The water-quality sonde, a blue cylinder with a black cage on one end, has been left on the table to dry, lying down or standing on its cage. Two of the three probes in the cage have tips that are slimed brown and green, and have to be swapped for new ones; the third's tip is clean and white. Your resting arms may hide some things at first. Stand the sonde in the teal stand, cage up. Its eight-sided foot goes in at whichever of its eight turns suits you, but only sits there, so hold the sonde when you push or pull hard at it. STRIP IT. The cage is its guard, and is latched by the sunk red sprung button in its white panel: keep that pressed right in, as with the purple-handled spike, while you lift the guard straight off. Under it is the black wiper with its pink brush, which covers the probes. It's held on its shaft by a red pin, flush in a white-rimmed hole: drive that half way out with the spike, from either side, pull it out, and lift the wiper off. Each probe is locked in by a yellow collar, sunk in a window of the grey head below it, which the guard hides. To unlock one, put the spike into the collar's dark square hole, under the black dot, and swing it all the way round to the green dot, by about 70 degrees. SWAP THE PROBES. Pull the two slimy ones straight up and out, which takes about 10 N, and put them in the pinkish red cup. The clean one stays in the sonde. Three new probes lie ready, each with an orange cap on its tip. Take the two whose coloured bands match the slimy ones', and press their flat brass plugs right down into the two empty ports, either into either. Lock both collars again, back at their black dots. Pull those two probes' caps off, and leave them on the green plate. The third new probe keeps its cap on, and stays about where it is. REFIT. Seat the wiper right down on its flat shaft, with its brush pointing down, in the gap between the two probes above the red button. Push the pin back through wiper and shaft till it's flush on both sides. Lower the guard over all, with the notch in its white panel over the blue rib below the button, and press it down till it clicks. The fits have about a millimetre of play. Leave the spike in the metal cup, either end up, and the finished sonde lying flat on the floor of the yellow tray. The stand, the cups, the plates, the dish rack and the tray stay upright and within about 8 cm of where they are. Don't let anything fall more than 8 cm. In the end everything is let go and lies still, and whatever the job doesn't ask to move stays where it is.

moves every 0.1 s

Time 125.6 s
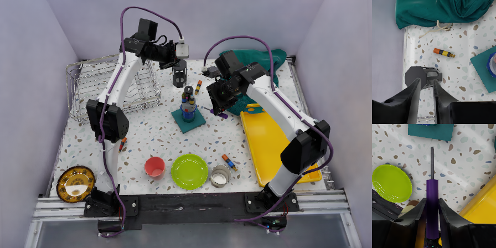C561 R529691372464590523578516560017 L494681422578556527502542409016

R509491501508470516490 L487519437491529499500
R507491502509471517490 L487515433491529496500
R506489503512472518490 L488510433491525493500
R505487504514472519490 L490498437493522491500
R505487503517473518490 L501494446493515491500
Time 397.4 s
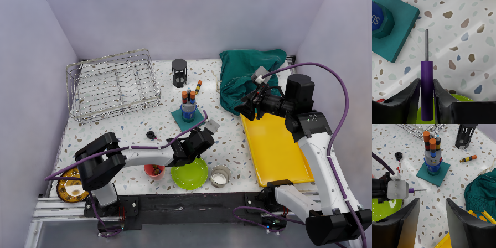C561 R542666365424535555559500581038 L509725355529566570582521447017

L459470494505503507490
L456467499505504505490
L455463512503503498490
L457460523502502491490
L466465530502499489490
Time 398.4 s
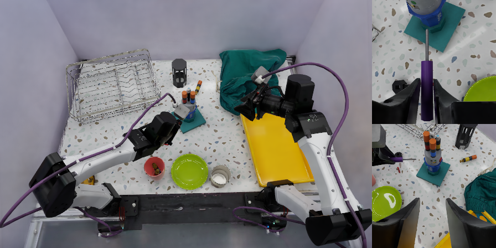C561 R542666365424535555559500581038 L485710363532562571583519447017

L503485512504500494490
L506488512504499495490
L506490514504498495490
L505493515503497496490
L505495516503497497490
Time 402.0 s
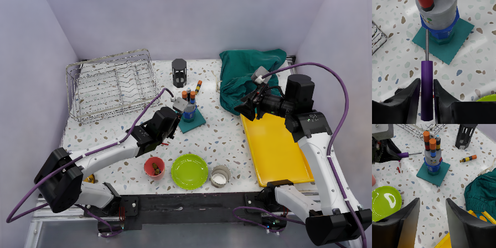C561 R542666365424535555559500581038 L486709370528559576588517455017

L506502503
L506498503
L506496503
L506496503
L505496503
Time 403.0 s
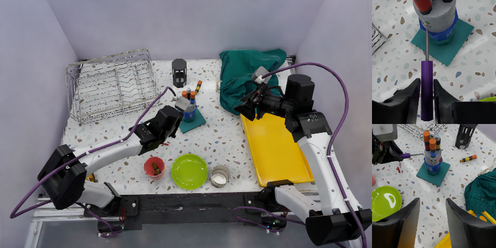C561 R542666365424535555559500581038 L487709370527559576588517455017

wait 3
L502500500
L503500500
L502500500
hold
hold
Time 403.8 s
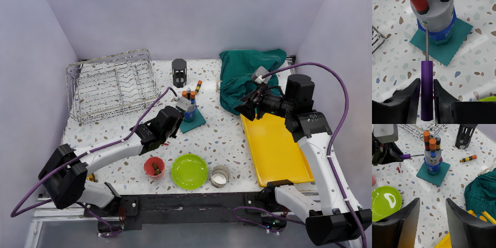C561 R542666365424535555559500581038 L488709370527559576587518455017

hold
L502498502
L503498504
L504498506
L504500507
L502501505
L501500504
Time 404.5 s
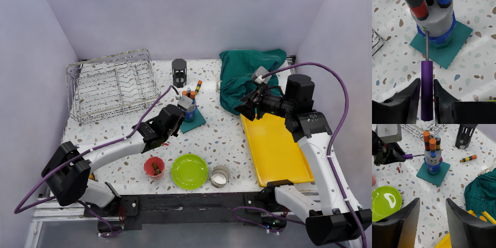C561 R542666365424535555559500581038 L489709372527560576588518455017

L501499502
L501498502
L501498501
L501498502
L501499501
L501499501
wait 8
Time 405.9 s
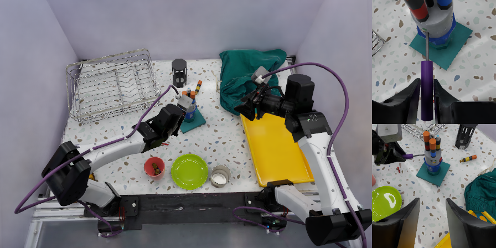C561 R542666365424535555559500581038 L489709372527559576588517455017

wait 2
L502500502
L503500505
L504500508
L505500510
L504500507
L502500504
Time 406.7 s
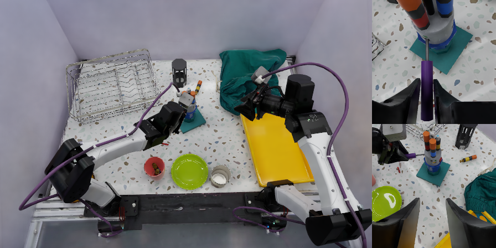C561 R542666365424535555559500581038 L490709375527559576588517456017

hold
hold
L503500501500508501490
L505499500500516501490
L503499501500523501490
L502500499500527500490
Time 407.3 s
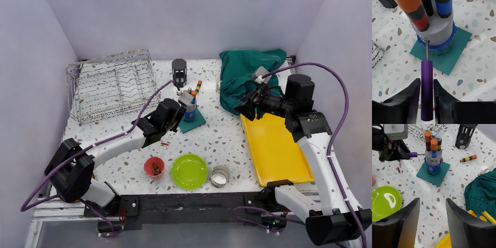C561 R542666365424535555559500581038 L489709377534560573583518447017

L499500498500529500490
L499501496500530499490
L498502496501530499490
L498502496501530499490
L498503496501530499490
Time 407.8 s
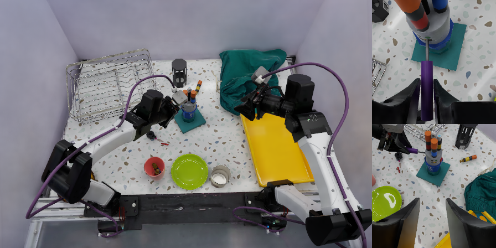C561 R542666365424535555559500581038 L485709380552560560565517426017

L498503496501530499490
L500502497500530499490
L500502497499529499490
L500502496498529500490
L499503495498529500490
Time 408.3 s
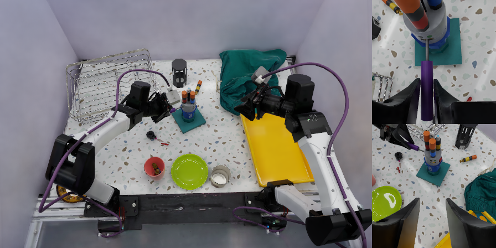C561 R542666365424535555559500581038 L483709383566559546544519412017

L499503495497528500490
L499504494496528499490
L499504493496528499490
L499504492495528499490
L500503492495527499490
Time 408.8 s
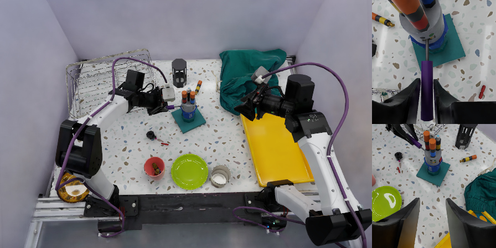C561 R542666365424535555559500581038 L481709388576560524515519403017

L500503491494527499490
L500503489494527499490
L500502489494527499490
L500502488493526499490
L500501488492526498490
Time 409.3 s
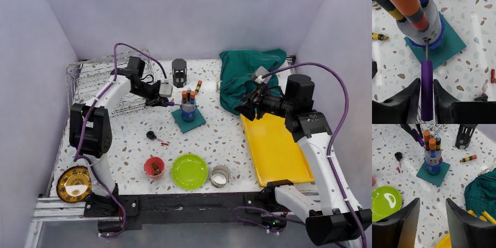C561 R542666365424535555559500581038 L481709393579562501486519403017

L500501490493520498490
L501501490493515498490
L500501491494509498490
L500501492494506498490
L500501493494505498490
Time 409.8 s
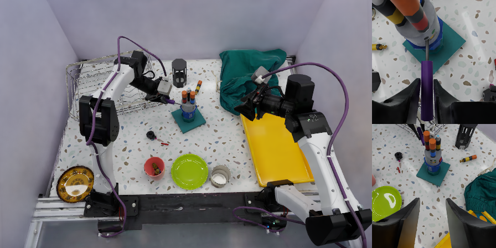C561 R542666365424535555559500581038 L481708395578562490472520406017

L501501495495504498490
L501501498496504497490
L501501500497504497490
L501501500498503497490
L501501499498503497490
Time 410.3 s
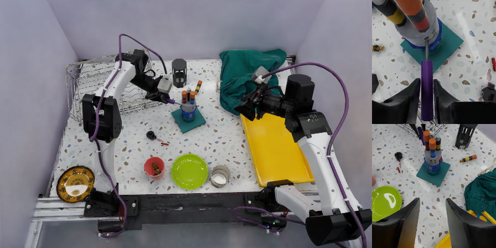C561 R542666365424535555559500581038 L481708396577562485470516406017

L501501499499502497490
L501501499500502497490
L501501499500502496490
L501501499500502496490
L501501499500502497490
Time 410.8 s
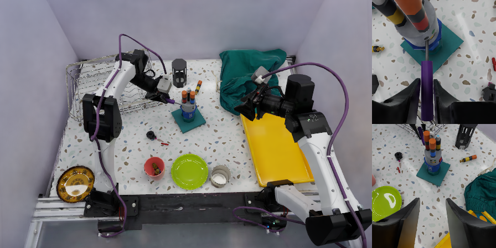C561 R542666365424535555559500581038 L481708396577561485469516406017

L501501499500501497490
L501501498
L502501498
L502501498
L502501498
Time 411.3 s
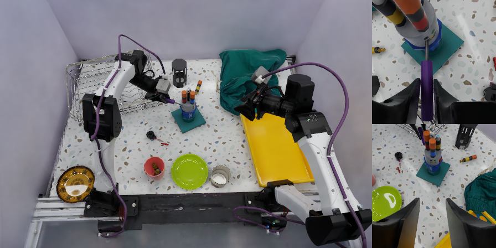C561 R542666365424535555559500581038 L481709396578560485468517407017

L502501498
L502500498
L502500498
L502500498
L501500498
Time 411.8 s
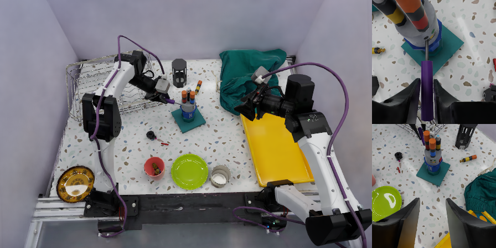C561 R542666365424535555559500581038 L481709396579559485469517406017

hold
hold
hold
R494500506502492501500 L499499501501496502490
R489500513505485503500 L499498503501491501490
R485501520507478505500 L497498502501489501490
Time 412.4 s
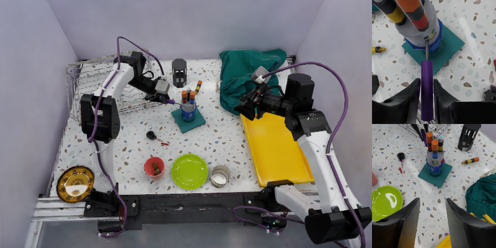C561 R541667366421534551554501584038 L481709395580558488472519406017

R483502526509474506500 L495498502501487501490
R483502529510472506500 L489497497499490502490
R484500530511471507500 L483497494497492503490
R484498531511471507500 L478493492494495504490
R485501532510471508500 L472490490492496504490
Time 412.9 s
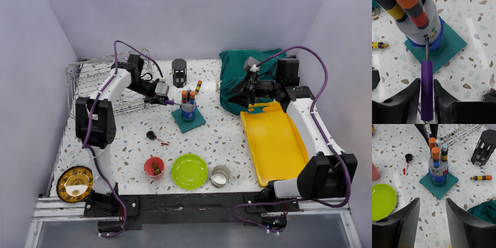C561 R537674381408528527529503596038 L480710395581558494478521405017

R487503529507475507500 L469483486488494505490
R489505524504480507500 L470475483486494506490
R493501512502487505500 L478474474481492508490
R496496503502493504500 L485477464476491510490
R498493495501496503500 L489484454471489513490
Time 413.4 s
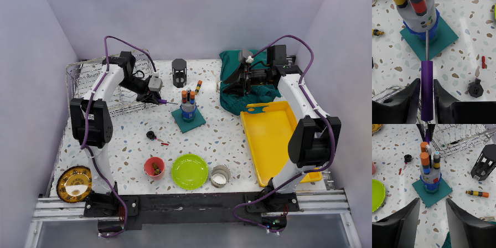C561 R534677392404524513513500599038 L473705392579561493484509402017

R498491494500497503500 L491484449470488514490
R498492494500497503500 L493482446470487515490
R498492494500497503500 L495483442469488515490
R498492494500497503500 L495487438468487516490
R498492494500497503500 L494491438467487517490
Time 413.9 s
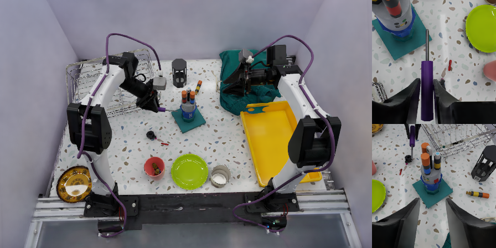C561 R533677391404524512512500599038 L473701379573567486496484401017

R499492495500497502500 L493492438467486518490
R499495496 L493490439468486519490
R500498498 L492490439469485520490
R500503499 L492489439469485520490
R500504500 L493489440470485521490
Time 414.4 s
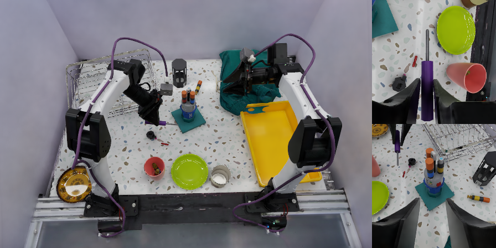C561 R533674390403522510510499600038 L474701365566571477511461409017

R500504501 L494488442470485522490
R501504501 L497489443471484523490
R500503501 L498489445472484524490
R500502501 L500489447473483525490
L502488450474483525490
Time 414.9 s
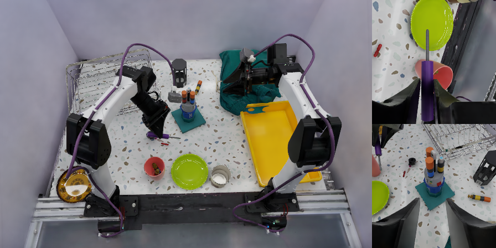C561 R533675390403522509510500600038 L478699349556576467533443425017

L505489454475482526490
L506490456476481526490
L507490461479479527490
L507491464481477527490
L509491468483476527490
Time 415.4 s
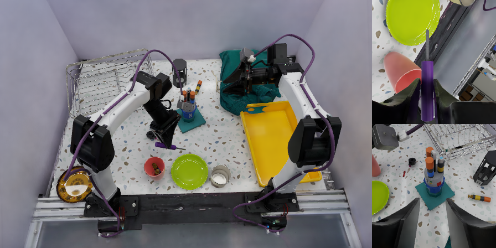C561 R533675390403522509510500600038 L486698338546579460557439445017

L511491471485476526490
L514492474487475526490
L516492477488475525490
L519492480489474525490
L521492484490474525490
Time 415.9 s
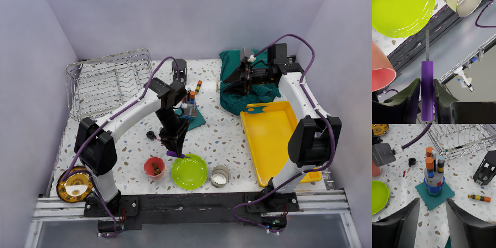C561 R533675390403522509510500600038 L494697330538583459579448469017

L525492488492473524490
L527495489492473525490
L527498490491472525490
L527499490492472525490
L527499491493471525490
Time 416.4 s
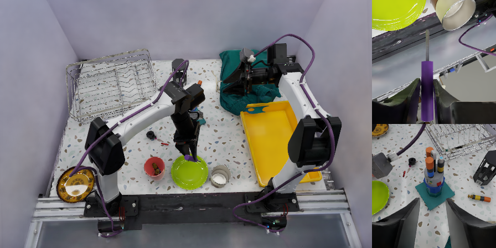C561 R533675390403522510510500600038 L507695326532586461593463494017

L527499491494471524490
L527499492495471524490
L526500492495470524490
L526501492495470523490
L525501491496469523490
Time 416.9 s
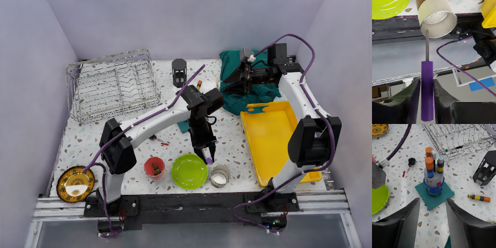C561 R533675390403522510510500600038 L521694323529589465595478522017

L522501491496470522490
L518502493497473521490
L512503495497476520490
L506504496497481517490
L502504496498485515490
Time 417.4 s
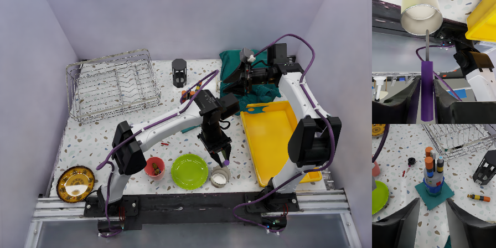C561 R533675390403522510510500599038 L532694321527591469589489545017

L499503496499489513490
L499502496499491512490
L499503496499493511490
L498505496499493511490
L497505496500494511490
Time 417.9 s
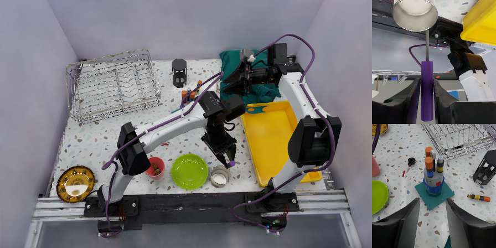C561 R533675390403522510510500599038 L536693320527592470586492550017

L494504497500494511490
L492504498500495510490
L489505499500496510490
L488505499500496510490
L488505499500497510490
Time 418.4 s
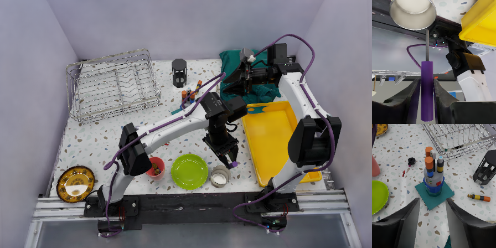C561 R533675390403522510510500599038 L537693319526592471585492552017

L488505499499497510490
L489504499499497509490
L491504498499498507490
L492502498499499505490
L496500498
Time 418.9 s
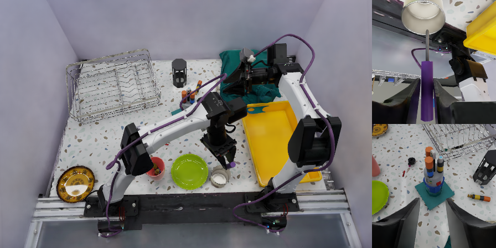C561 R533675390403522510510500599038 L534695319520593471584499554017

L498499499
hold
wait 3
L506512501501500497490
L511524502503500494490
L510536501503500495490
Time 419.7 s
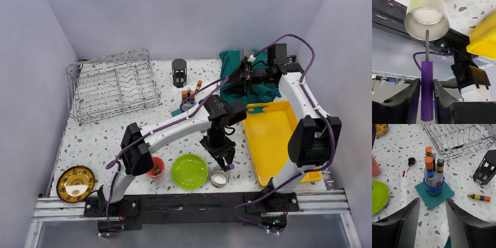C561 R533675390403522510510500599038 L534701319517594469584503554017

L508535500503500494490
L509524502504500491490
L508516504504500491490
L508510504504499491490
L505507503503499493490
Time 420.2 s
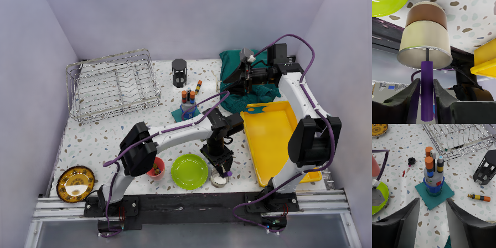C561 R533675390403522510510500599038 L535715318517594469584502553017

L501505502503499495490
L499501501502500496490
L499499500502500496490
L498498500502500497490
L497499500
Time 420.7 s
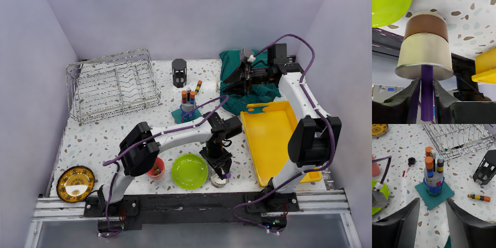C561 R533675390403522510510500599038 L534719318517594469584502554017

L496499499501500498490
L496499499
L497497500
L498495500501500497490
L499493500501500497490
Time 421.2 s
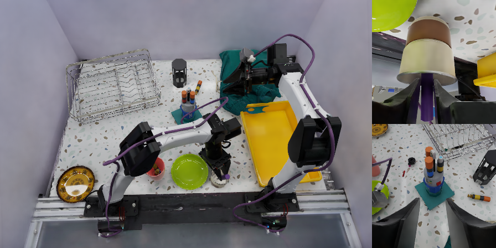C561 R533675390403522510510500599038 L534721318516594469584503554017

L499493500501500497490
L498493500
L498493500
L499492500
L500492501
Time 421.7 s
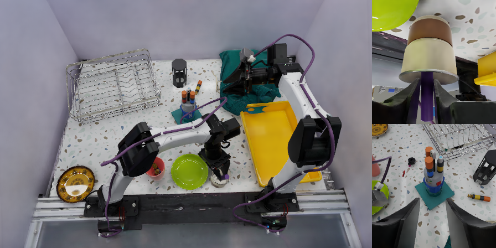C561 R533675390403522510510500599038 L533721317517594469584502554017

L501494501
hold
hold
L499502500
L499502500
L499502500
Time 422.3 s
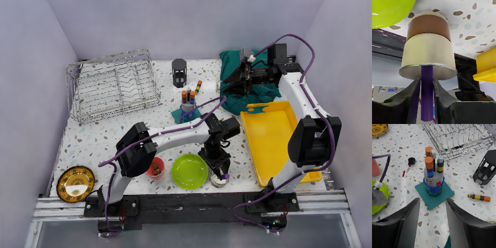C561 R533675390403522510510500599038 L533719317518594470584500554017

hold
hold
L500501499500500500514
L500501500500500500512
L500501500500500500511
hold
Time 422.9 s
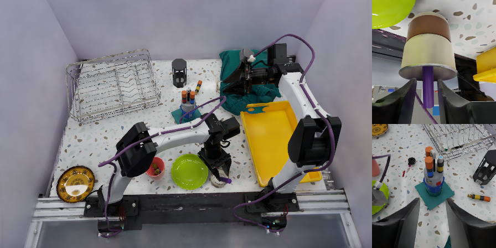C561 R533675390403522510510500599038 L533719317519594470584500554028

hold
hold
R491504510505506502540 L495486497499500503500
R482508520509511504540 L490472495498500505500
R480507523511513504535 L489467495497500506500
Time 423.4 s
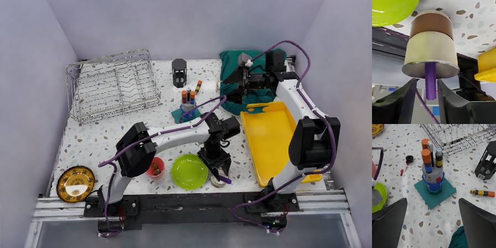C561 R532683391404522514515504599078 L533717317517594469584502554028

R473498522514512504508 L494457498499501501500
R471496519515511504505 L496455500501502498500
R474500512512510504500 L498456500501503495500
R473506510510510504500 L491456502504505489500
R473509511510511504500 L482458504506507483500
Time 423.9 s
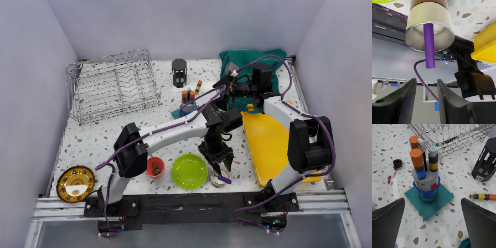C561 R522692393405519524525500597083 L532704317521593471586497551028

R480502511509509504500 L482469503505506486500
R479508509507508503500 L479472506506506485500
R479513509506508503500 L481478508507507484500
R478519505504507502500 L477485506507508486500
R478521501502505501500 L472479507509508484500
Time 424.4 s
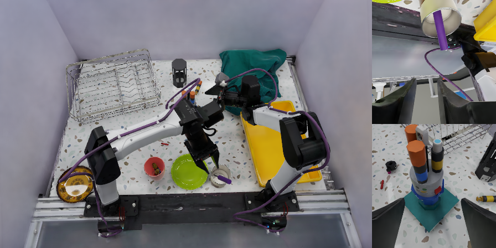C561 R515701392406518530530499595083 L522695317532592475587482546028

R483515501502504501500 L471473507510508483500
R487507502503503501500 L471475506510508484500
R490502501503502501500 L470475508512508484500
R493499501502501501500 L470477510513509484500
R495496501 L476482509511509487500
